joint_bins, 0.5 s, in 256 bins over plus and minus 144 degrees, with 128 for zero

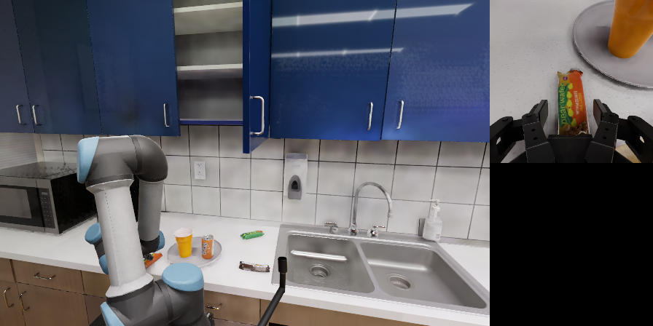R joints -128 -69 139 -180 -130 60, 293 337 47, 67 -19 -72, -27 -96 0, 56. Camera -582 -308 681, 96 20 -20, 21 -98 0

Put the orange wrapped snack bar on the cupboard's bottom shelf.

127 130 128 125 128 127 169
